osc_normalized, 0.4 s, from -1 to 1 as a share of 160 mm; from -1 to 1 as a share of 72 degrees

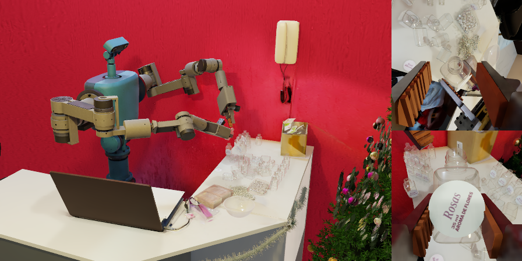R 576 -20 176, 42 77 -47, 89 -44 6, 28. L 579 31 217, 39 -52 -76, 43 -63 65, 34. Camera 1028 -1679 821, -32 88 -34, 94 34 0

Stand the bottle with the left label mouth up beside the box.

[0.000, 0.000, 0.000, 0.000, 0.000, 0.000, 0.26, 0.051, -0.087, -0.090, 0.000, -0.001, 0.000, 0.00]
